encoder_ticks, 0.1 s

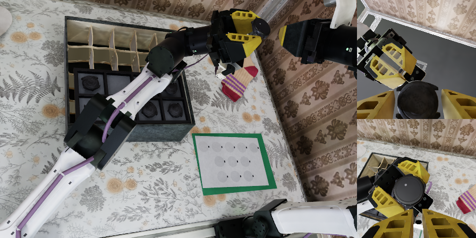R joints 18 81 117 -75 -1 3, 313 -200 430, 73 25 -64, 28 -96 -5, 6. L joints -43 168 157 86 42 117, 349 -175 387, -31 -62 72, 91 -41 4, 40. Camera 2 197 723, 39 -41 -82, -18 -91 38
2253,2967,3374,1196,2041,2085,6,1558,3963,3832,3030,2522,3374,40

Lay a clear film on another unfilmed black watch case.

2251,2961,3363,1207,2047,2087,0,1559,3954,3806,3034,2520,3374,26
